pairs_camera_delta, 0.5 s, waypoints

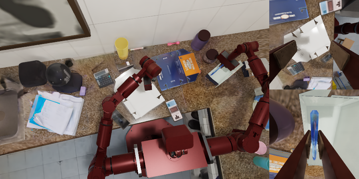R 669 -180 1335, 6 25 97, 64 74 -23, 10. L 85 -35 1112, 13 37 92, 8 92 -38, 63. Camera 1345, 0 -22 -98

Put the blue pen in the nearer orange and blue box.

R: position x=+0 y=+11 z=+29 rotation rx=+0.0 ry=+0.1 rz=+0.1 grip=-10 | L: position x=+1 y=+0 z=+0 rotation rx=-0.2 ry=-0.1 rz=+0.0 grip=-1
